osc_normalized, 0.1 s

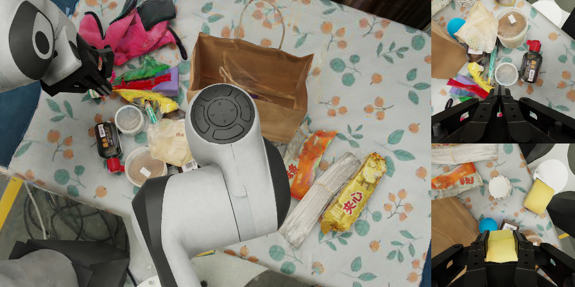R 333 -1 242, 0 0 -100, -91 42 0, 33. L 396 261 152, -8 -39 -92, -76 61 -20, 1. Camera 203 -44 1125, 17 7 -98, 37 -93 0

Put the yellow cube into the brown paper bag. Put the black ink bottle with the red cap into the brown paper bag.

[-0.001, 0.000, 0.017, 0.001, 0.003, -0.006, 1.00, 0.000, 0.000, 0.000, 0.000, 0.000, 0.000, 0.03]
